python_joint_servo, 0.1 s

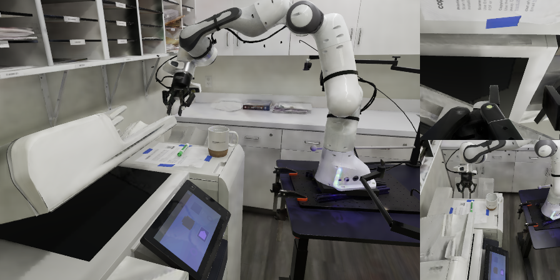R joints -24 18 11 -100 40 111 -112, 645 -3 175, 11 64 -76, -98 18 0, 44. Camera 390 1055 454, 10 -93 -35, -99 -10 -1
arm.servo_j([-0.416, 0.316, 0.196, -1.752, 0.692, 1.938, -1.950])
arm.gripper.move(0.044)

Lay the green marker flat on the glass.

arm.servo_j([-0.458, 0.367, 0.187, -1.803, 0.720, 1.952, -2.075])
